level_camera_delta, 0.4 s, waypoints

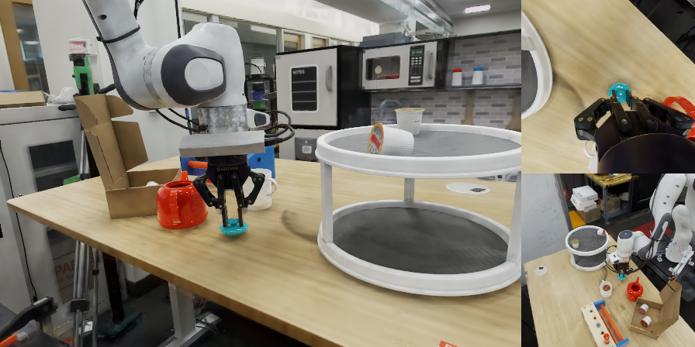R -69 254 620, 0 100 -1, -100 0 5, 27. Camera 288, -2 26 97, 100 6 0

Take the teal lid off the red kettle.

R507507507501500500522
